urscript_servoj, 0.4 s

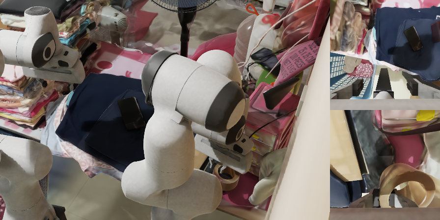R joints 1 -10 -25 -167 -8 140 53, 254 -334 119, -29 10 -95, -40 -92 2, 15. L joints 0 -39 0 -159 -1 119 44, 326 225 313, -1 -1 -100, 2 -100 1, 78. Camera -580 -341 1228, 68 15 -72, 22 -98 0
servoj([0.0175, -0.1730, -0.4347, -2.9070, -0.1433, 2.4383, 0.9193]) # right
rq_move(207) # right
servoj([-0.0031, -0.6832, -0.0072, -2.7693, -0.0158, 2.0792, 0.7681]) # left
rq_move(0) # left

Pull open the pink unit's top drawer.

servoj([0.0577, -0.3795, -0.3477, -2.8558, -0.1653, 2.2070, 0.9479]) # right
rq_move(230) # right
servoj([-0.0678, -0.7014, -0.0719, -2.8036, -0.0655, 2.1401, 0.7227]) # left
